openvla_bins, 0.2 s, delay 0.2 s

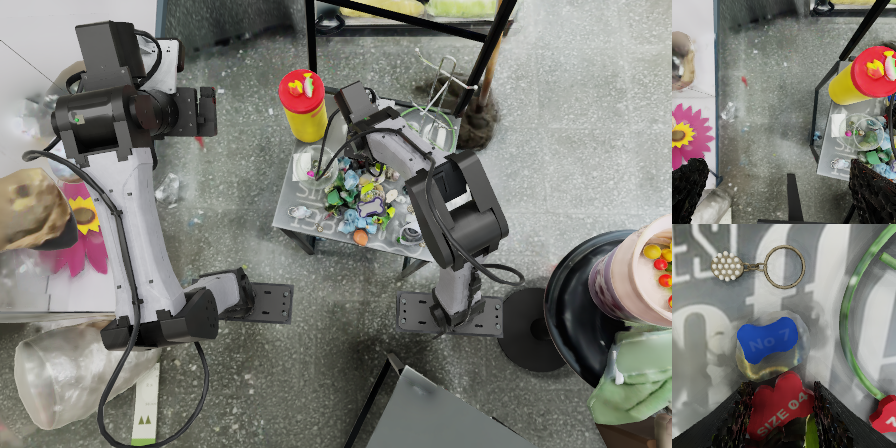R 76 -162 1020, 7 -6 100, 98 17 -6, 42. L -237 -175 723, 4 -27 96, 100 2 -3, 94. Camera 982, -3 -21 -98

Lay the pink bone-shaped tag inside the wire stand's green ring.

129 128 124 147 132 129 96 128 128 128 128 128 128 255
